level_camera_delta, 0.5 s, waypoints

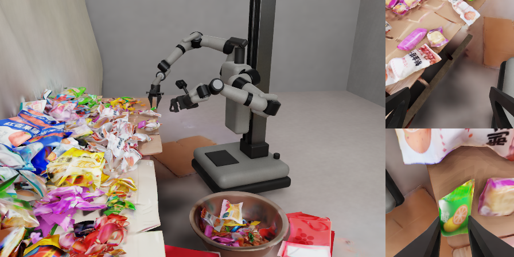R -235 585 1991, -8 98 -17, -100 -8 4, 30. L -71 482 1620, -53 56 63, 77 0 64, 89. Camera 613, 0 34 94, 100 0 0

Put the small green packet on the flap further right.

R499517499500501501499 L500500500500500500501
